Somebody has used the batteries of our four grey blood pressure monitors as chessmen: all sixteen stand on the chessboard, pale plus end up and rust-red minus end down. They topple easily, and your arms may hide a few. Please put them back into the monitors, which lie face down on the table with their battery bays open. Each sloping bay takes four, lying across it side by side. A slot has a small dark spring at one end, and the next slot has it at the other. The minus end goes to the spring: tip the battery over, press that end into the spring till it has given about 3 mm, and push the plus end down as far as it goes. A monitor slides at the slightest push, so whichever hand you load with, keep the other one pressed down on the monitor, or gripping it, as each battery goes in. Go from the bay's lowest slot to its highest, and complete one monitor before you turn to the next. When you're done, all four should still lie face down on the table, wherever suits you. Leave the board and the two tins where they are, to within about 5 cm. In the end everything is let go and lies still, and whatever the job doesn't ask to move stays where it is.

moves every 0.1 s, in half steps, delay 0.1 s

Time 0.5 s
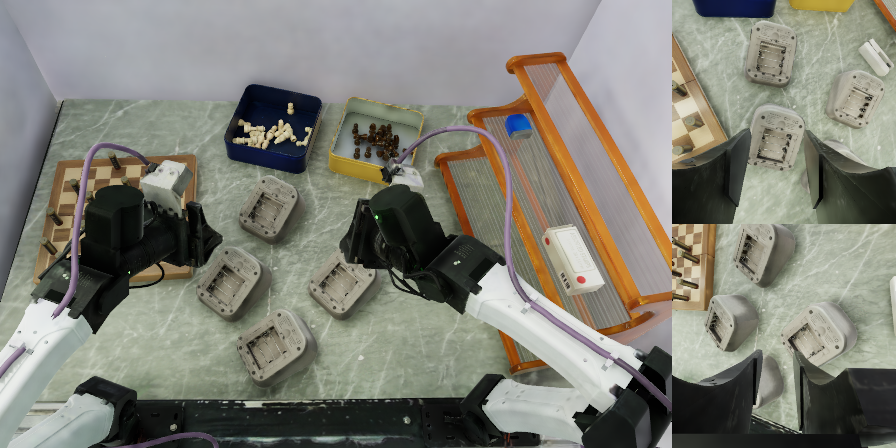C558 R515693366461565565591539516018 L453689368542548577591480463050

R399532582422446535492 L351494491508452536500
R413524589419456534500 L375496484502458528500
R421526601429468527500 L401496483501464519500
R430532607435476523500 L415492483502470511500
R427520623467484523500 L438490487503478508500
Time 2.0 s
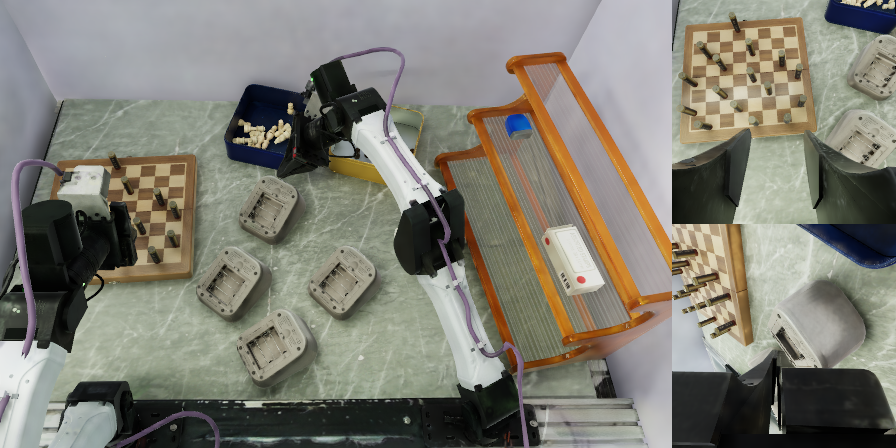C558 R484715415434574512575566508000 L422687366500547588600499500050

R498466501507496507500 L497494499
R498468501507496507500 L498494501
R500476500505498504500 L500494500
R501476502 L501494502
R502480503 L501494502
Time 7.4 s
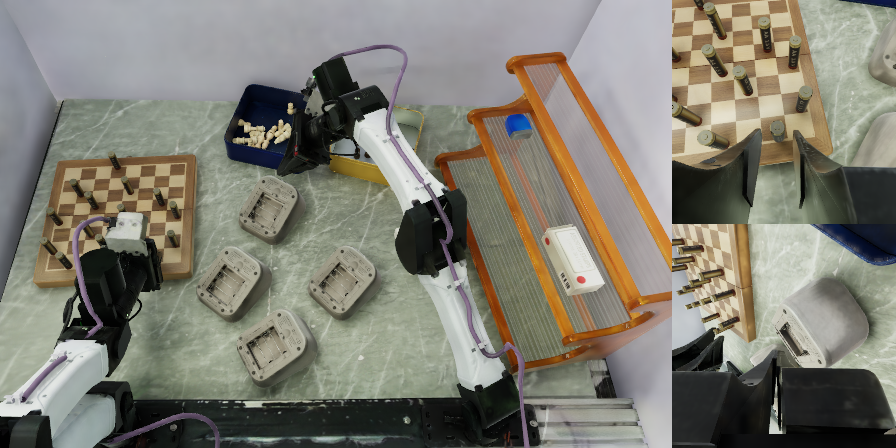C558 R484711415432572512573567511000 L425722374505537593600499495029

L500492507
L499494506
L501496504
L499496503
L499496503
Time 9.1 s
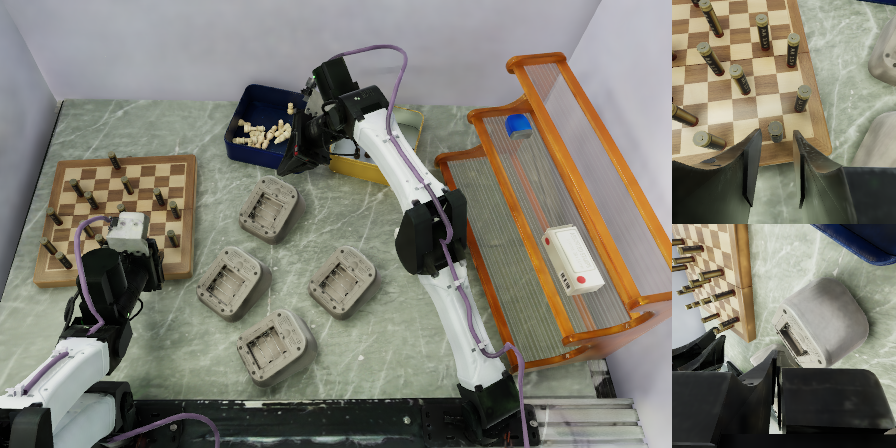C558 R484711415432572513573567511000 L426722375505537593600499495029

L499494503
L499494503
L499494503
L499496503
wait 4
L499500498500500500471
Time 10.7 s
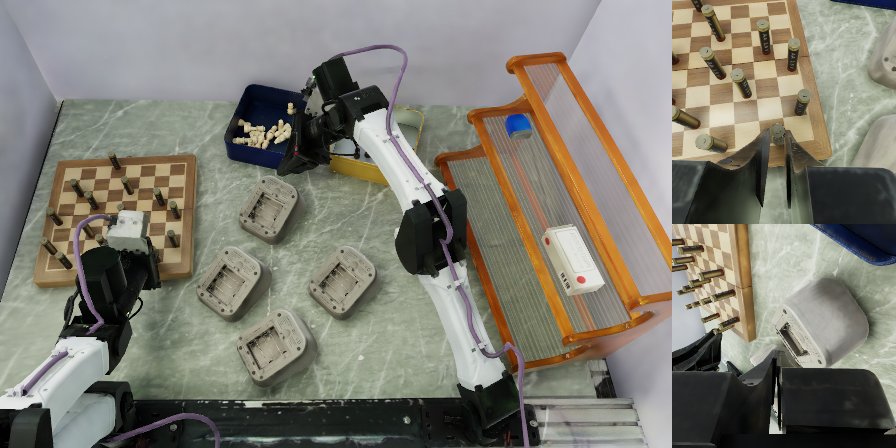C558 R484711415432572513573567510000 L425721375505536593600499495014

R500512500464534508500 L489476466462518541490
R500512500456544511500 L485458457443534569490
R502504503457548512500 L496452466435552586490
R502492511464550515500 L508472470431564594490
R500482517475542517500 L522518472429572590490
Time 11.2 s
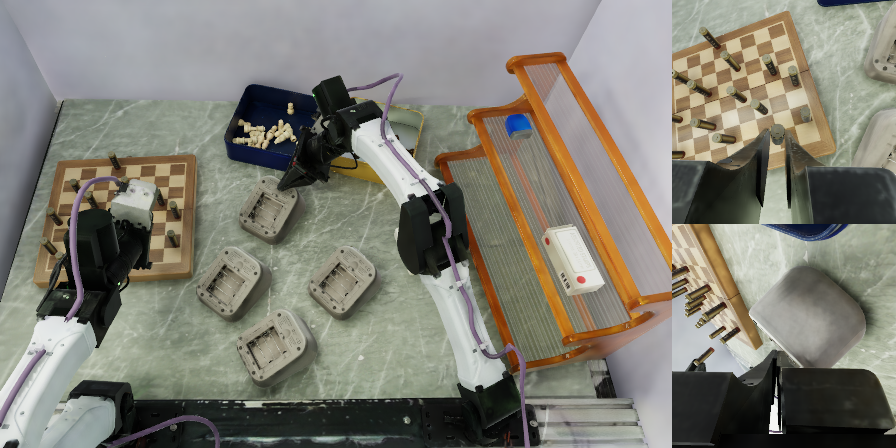C558 R484722412435575507573565479000 L426703377508546589595523480014

R499488520483534514500 L530548477427576587490
R501498519491522511500 L534552479431582579490
R503508518497514507500 L536540482439586574490
R507512514499510503500 L537528487445590567490
R511516512502508499500 L539530483444592563490
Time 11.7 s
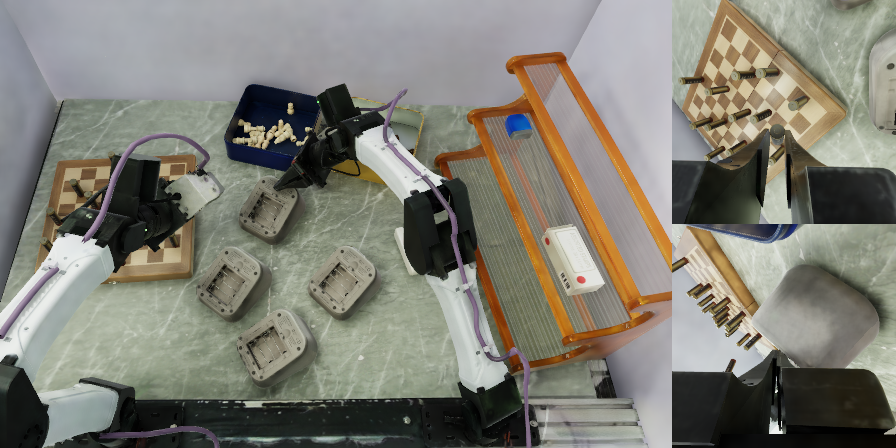C558 R482722413430571509563567461000 L436704381514577562557545432014

R515520511501506497500 L540532480443596559490
R517526510501506494500 L541532474444598556490
R527550508496508488500 L546530475445598548490
R535574505494510480500 L553526475446596542490
R559618498488512465500 L576526494457584532490
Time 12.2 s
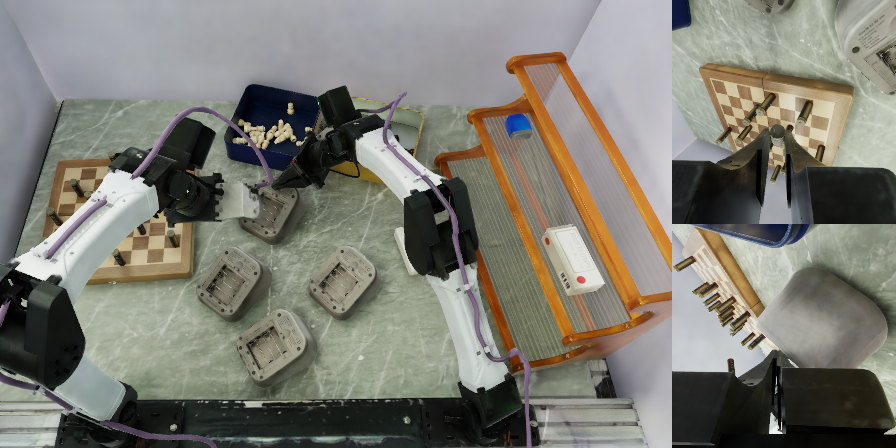C558 R482722413428568510561570462000 L447705387513593535499535406014

R581660490479516449500 L594524510465570524490
R611708477469518431500 L618530509476558514490
R641756461461520412500 L629534501481550508490
R663784448455520400500 L617546490485540506490
R686814435452518388500 L602552490488532504490
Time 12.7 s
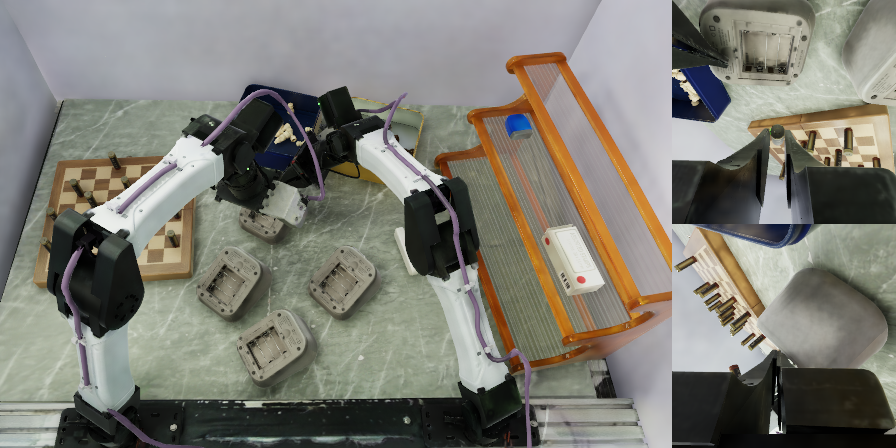C558 R482722414428568511560570462000 L471708395514596523460527413014

R684808436452518388500 L556564486485520506490
R684806436453518389500 L521572485483512507490
R683794437454518391500 L499562484483506507490
R683794437454518391500 L494552480483506507490
R683794437454518391500 L489544476483504507490
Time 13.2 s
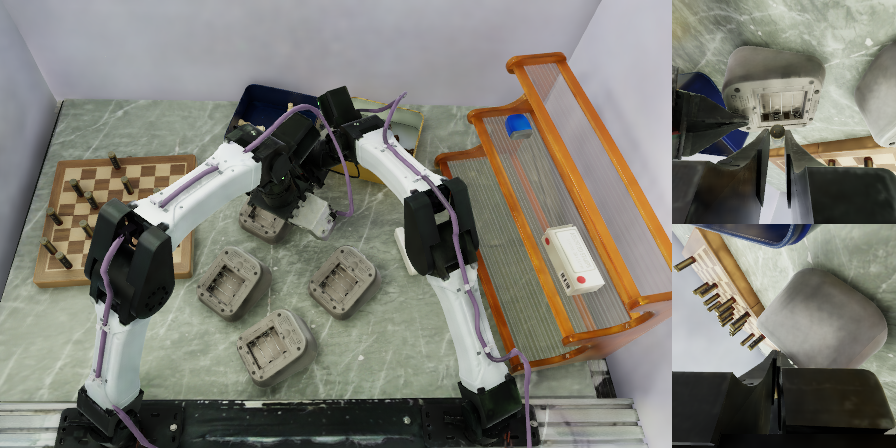C558 R482722414428569511561570462000 L482715396515597520451525416014

R683794437454518391500 L489538474483504507490
R683794437455518393500 L488534472485504506490
R684794436455518393500 L488532472485504506490
R683794437455518393500 L486532473485504506490
R683796437454518391500 L485532471483504507490
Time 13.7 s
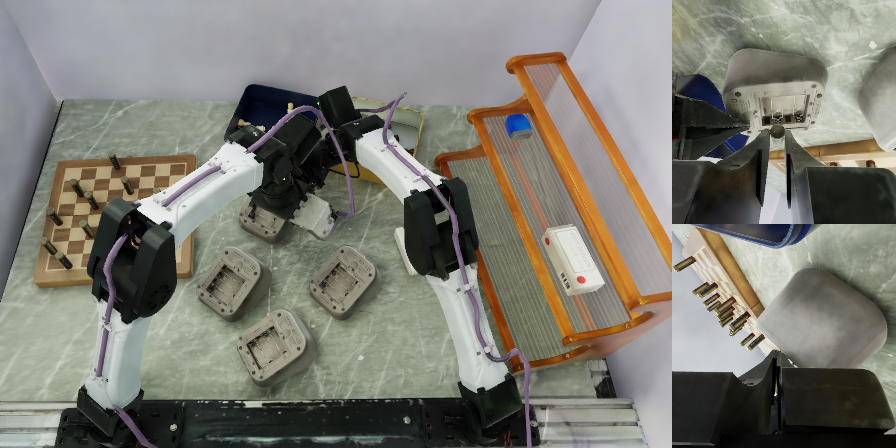C558 R482722414428569510561570462000 L483716397515597520451525416014

R684798436454518391500 L485530471483504507490
R684796436454518391500 L487526475486504507490
R683794437455518393500 L488518479489502505490
R683794437454518391500 L491508487493500505490
R683794437454518391500 L495500493
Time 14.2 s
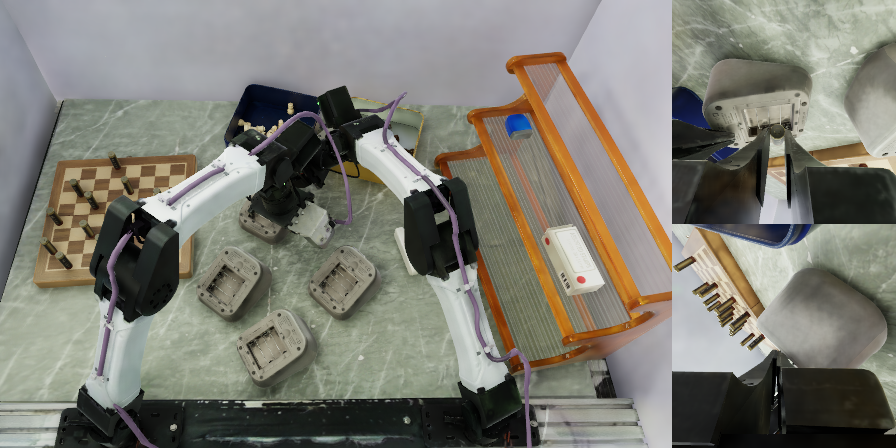C558 R482722414428569510561570462000 L482720394513598513449518416014

R683794437454518391500
R683794437455518393500 L499496503
R683794437455518393500 L501496504
R683794437455518393500 L502496506
R683796437454518391500 L502496506
R683796437454518391500 L502496506
R684796436454518391500 L503496505
R683794437455518393500 L503494505
R683794437455518393500 L502494506
R683794437455518393500 L502494506
R683796437455518393500 L503494505
R684796436454518391500 L501496504
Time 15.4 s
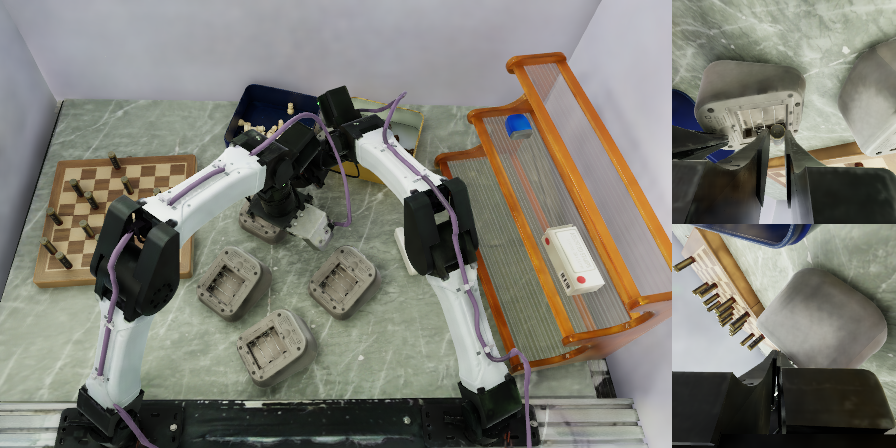C558 R482722414428569510561570462000 L481721393512599512448516416014

R684796436454518391500
R684796436454518391500
R683794437455518393500
R683794437455518393500 L498506501
R683794437455518393500 L496514501498500504490
R683798437454518391500 L497518502
R684798436454518391500 L498522504
R684796436454518391500 L496524505499500506490
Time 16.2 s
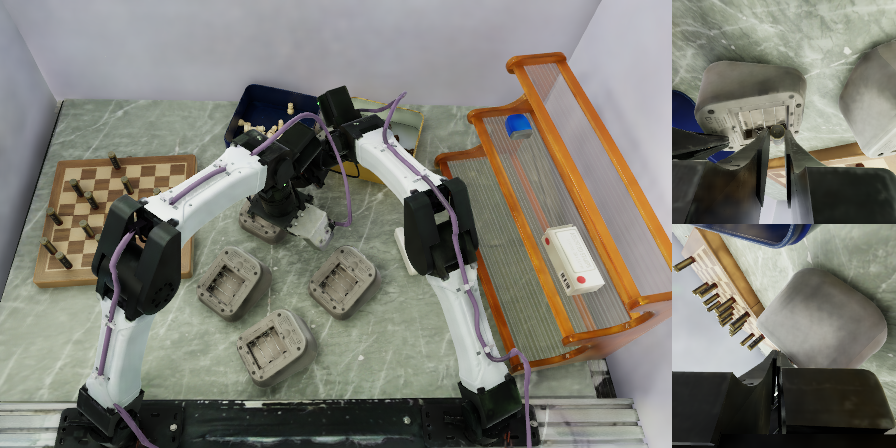C558 R482722414428569510561570462000 L481722393511599511448515416014

R683794437455518393500 L497524507
R683794437455518393500 L497524507499500506490
R683794437455518393500 L499528506
R683796437454518391500 L498526504498502504490
R683796437454518391500 L498520504
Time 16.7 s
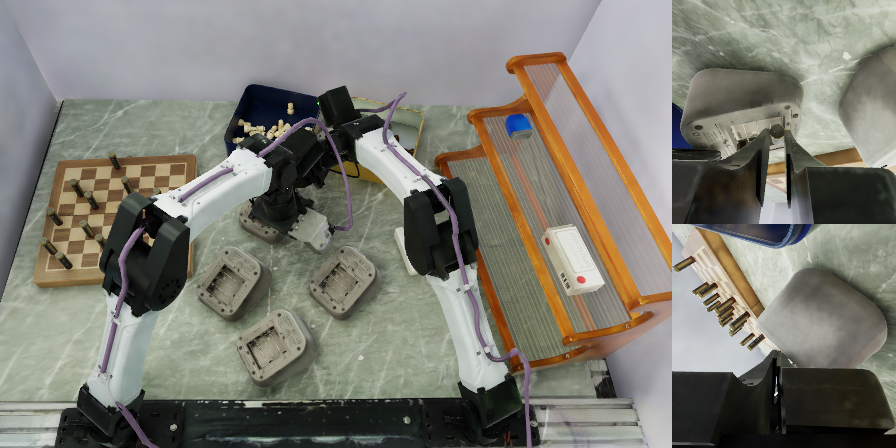C558 R482722414428569510561570462000 L481727393508599508448511415014

R683796437454518391500 L501512504
R683794437455518393500 L499508503
R683794437455518393500 L499508503
R683794437455518393500 L498508501
R683796437455518393500 L498508501
R683796437455518393500 L498508501
R683796437454518391500 L498508501
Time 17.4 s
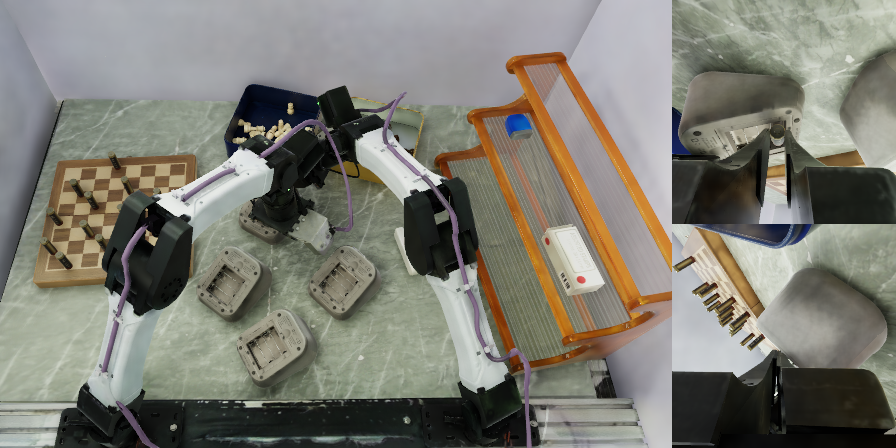C558 R482722414428569510561570462000 L481727393508599509448512415014

R684796436454518391500 L497508499
R684796436454518391500 L496508498
R683794437455518393500 L495508496
R683794437455518393500 L495508496
R683794437455518393500 L498506497
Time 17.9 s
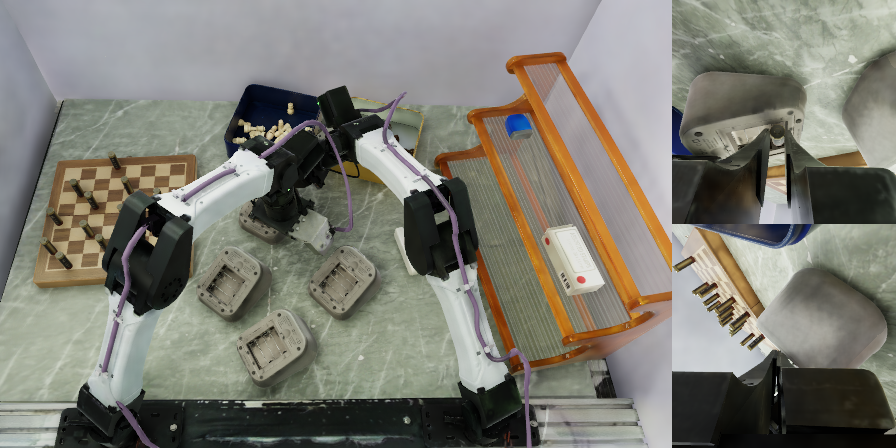C558 R482722414428569510561570462000 L481728394508599509447512416014

R683796437454518391500
R684798436454518391500
R684796436454518391500
R683794437455518393500 L498502501501498494490
R683794437455518393500 L498504504503498486490
R683794437455518393500 L488508508505496489490
R683796437455518393500 L481512511503494493490
R683796437455518393500 L459512518503490505490
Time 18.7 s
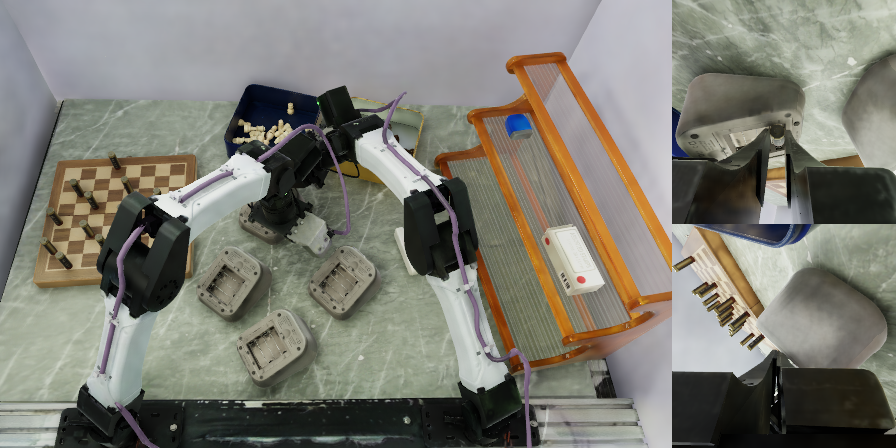C558 R481722413428569510561570462000 L480729393510599511447515416014

R683796437454518391500 L440514522503486515490
R683798437454518391500 L435520523508486522490
R683796437455518393500 L436528520508484529490
R683794437455518393500 L453536513509486530490
R683794437455518393500 L465544512510488532490
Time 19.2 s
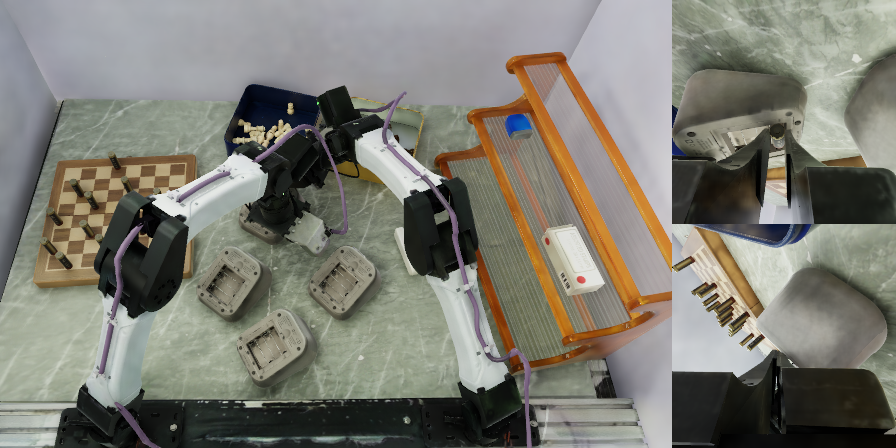C558 R481722413428569510561569462000 L480729394510599513448516416014

R683796437455518393500 L463542513509488530490
R683796437455518393500 L462538512507488524490
R683796437455518393500 L462534512503488518490
R683796437455518393500 L462534512501488516490
R683796437455518393500 L462534512501488516490
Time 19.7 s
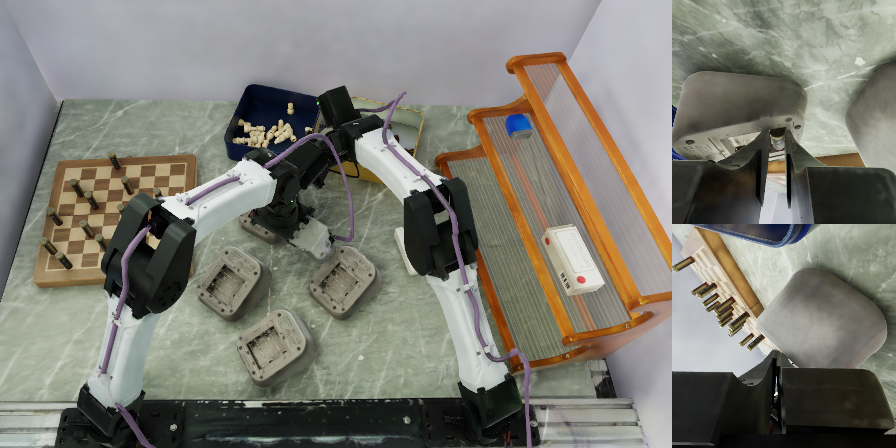C558 R481722413428569510561569462000 L480730394503599516447515417014

R683796437455518393500 L462534512501488516490
R683798437455518393500 L462534512501488516490
R683798437455518393500 L462534512501488516490
R683798437455518393500 L478514508502494506490
R683798437455518393500 L497494502502500499490
R683798437455518393500 L497496502502500499514
R683798437455518393500 L495496503502500499508
R684798436454518391500 L495496503502498499507
R684798436453518394500 L494496502
R683796437453518394500 L494496502
R683796437455518393500 L496496501
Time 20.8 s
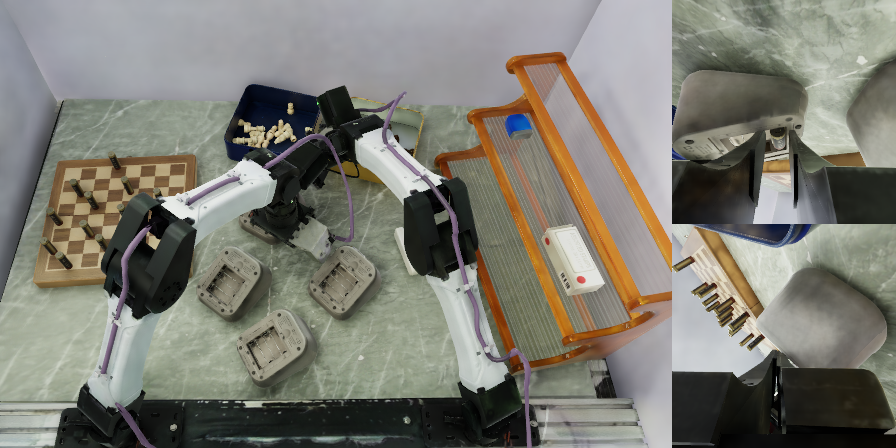C558 R481722413428569510561569462000 L479730395502599517447516417022

R683796437455518393500 L496496501
R683794437455518393500 L494452509510498493500
R683796437455518393500 L491410516517498486500
R683798437455518393500 L493408515519498485500
R683796437453518394500 L497410514519500485500
R683796437453518394500 L503440505513502491495
R683796437455518393500 L506472501505502497495
R683794437455518393500 L503500498500502500487
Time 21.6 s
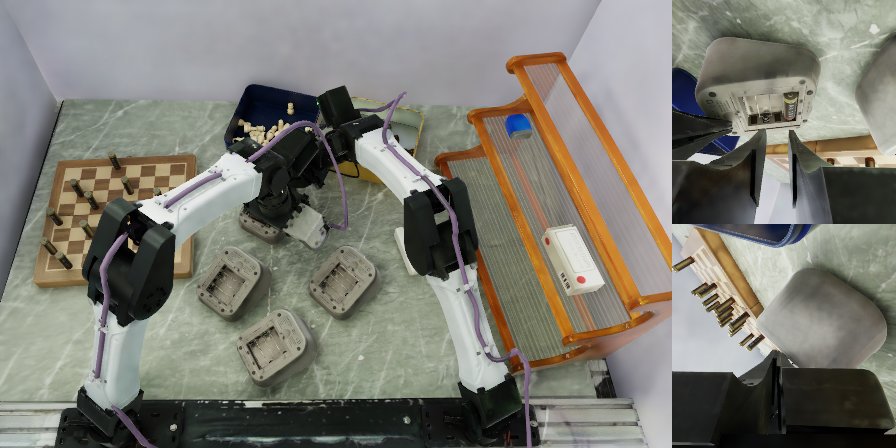C558 R482722413428569510561569462000 L478721397507597524449524418019

R683794437455518393500 L503510498497500502490
R683794437453518394500 L502532496492500506494
R683794437455518393500 L501552494488500508500
R683794437455518393500 L500562493485500510500
R683794437455518393500 L499558491487500509500
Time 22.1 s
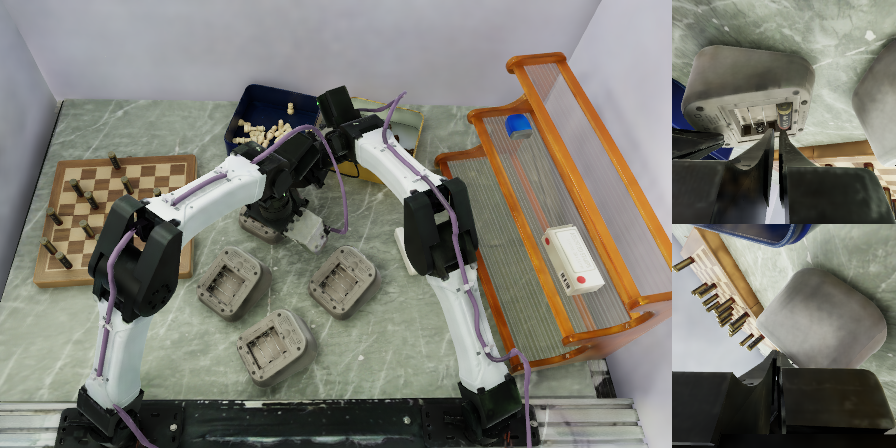C558 R482722413428569511561569462000 L477727396504598520448519417005

R683796437453518394500 L515554497490502500500
R683796437453518394500 L533558502492506491500
R683794437453518394500 L532554500493506490500
R683794437455518393500 L530554501492504491500
R683794437455518393500 L530552501492504491500
R683794437455518393500 L529552500492504491500
R683794437455518393500 L530552501492504491500
R683794437453518394500 L530552501492504491500
R683794437453518394500 L530552501492504491500
R683794437455518393500 L529552500492504491500
R683794437455518393500 L513508498497498492500
R683794437455518393500 L497464495504492495500
R683794437453518394500 L497430499522460472500
R683794437453518394500 L498394504539430451500
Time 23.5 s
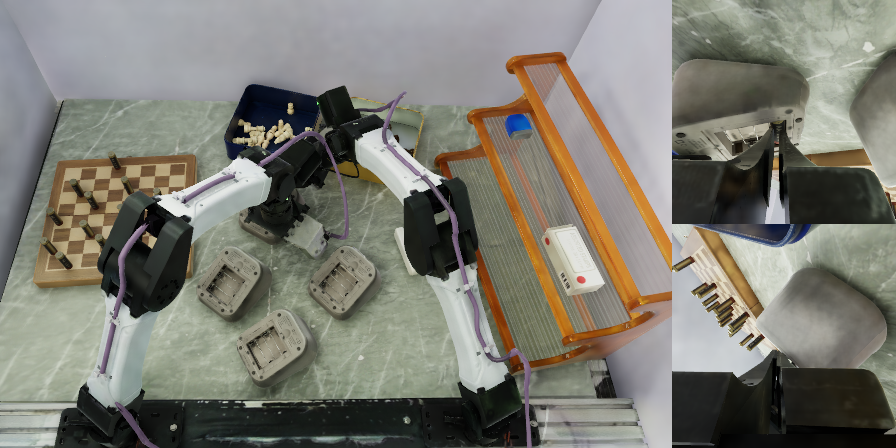C558 R481722413429569511562569462000 L477730396502598518448516416005

R683794437453518394500 L481380508549406430524
R683794437455518393500 L475374524557394417524
R683794437453518394500 L466396528555396411517
R683794437453518394500 L461422524548400411500
R683794437453518394500 L462438519544408409500
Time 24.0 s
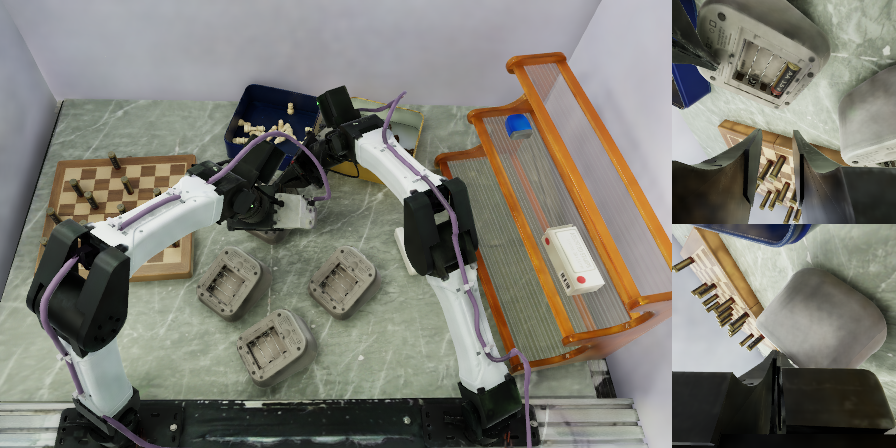C558 R482722413429569511562569462000 L468718393517588544504544410029

R683794437453518394500 L464434518545414406500
R683794437453518394500 L464426518547420402500
R683794437453518394500 L466416518549424398500
R683794437453518394500 L466414514549430395500
R683794437453518394500 L467416508550436393500
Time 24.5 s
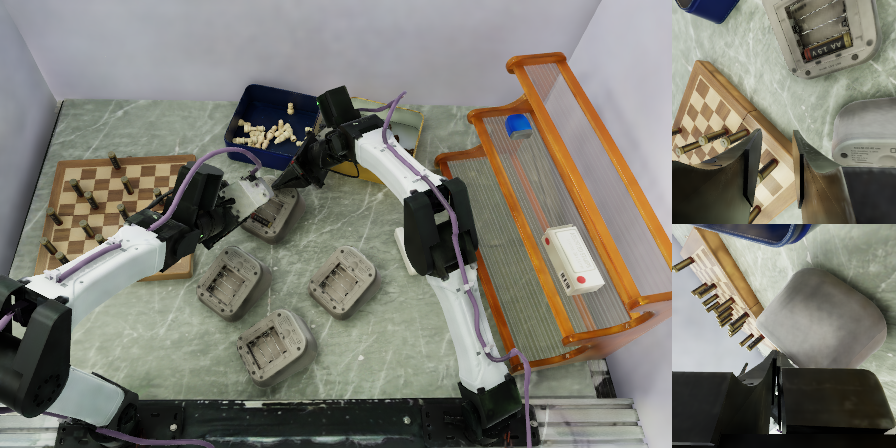C558 R482722413429569511562569462000 L454716389522568570566543438029

R683794437453518394500 L458426495546444398500
R683794437453518394500 L450432488545450403500
R683794437453518394500 L440436483546458422500
R683794437453518394500 L433436483548464440500
R683794437453518394500 L451454495539474458500
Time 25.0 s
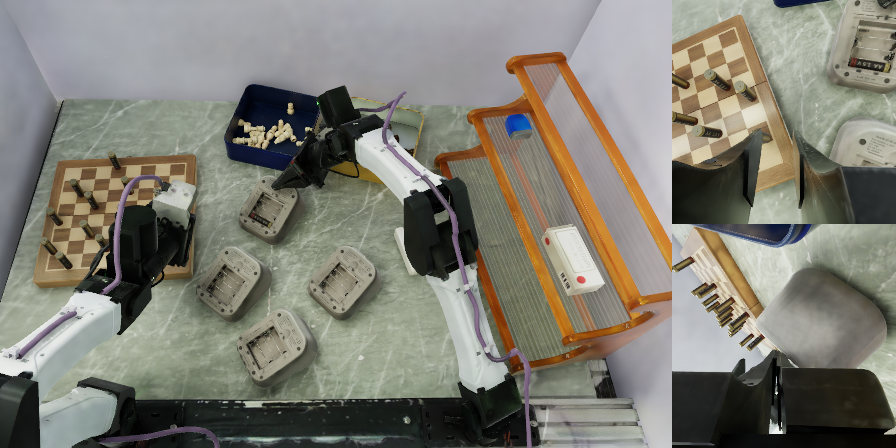C558 R482722413429569511562569462000 L439714382517543589596512476029

R683794437453518394500 L466472507530482472500
R683794437453518394500 L493492515517494483500
R683794437453518394500 L503508515506500488500
R683794437453518394500 L510496515508502490500
R683794437453518394500 L511480516510502490500
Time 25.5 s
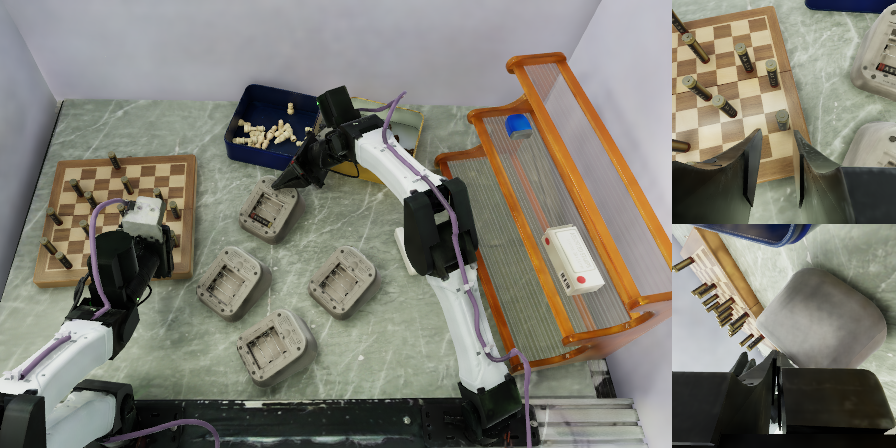C558 R482722413429569511562569462000 L431719379510537592599503488029

R683794437453518394500 L511466516516502491500
R683794437453518394500 L511464516516502491500
R683794437453518394500 L510468515514502493500
R683794437453518394500 L510470515513502494500
R683794437453518394500 L509472513511502495500
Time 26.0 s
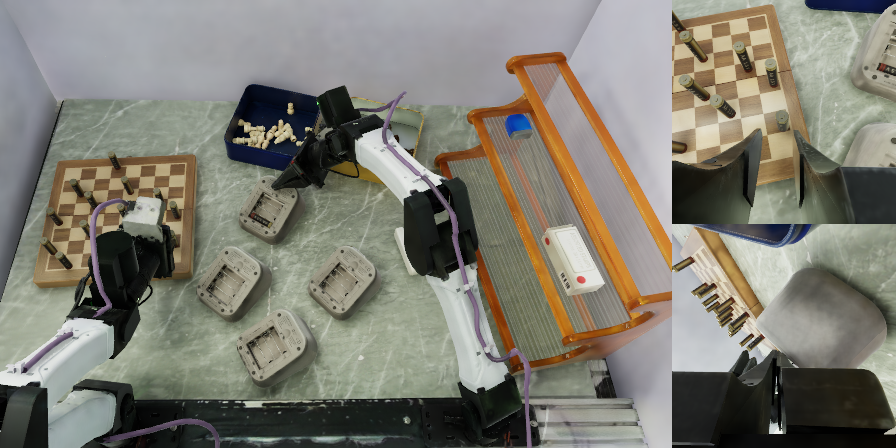C558 R482722413429569511562569462000 L431718380510536593599502488029

R683794437453518394500 L508478509508502494500
R683794437453518394500 L506486505505502497500
R683794437453518394500 L505490504
R683794437453518394500 L502492503
R683794437453518394500 L501494502
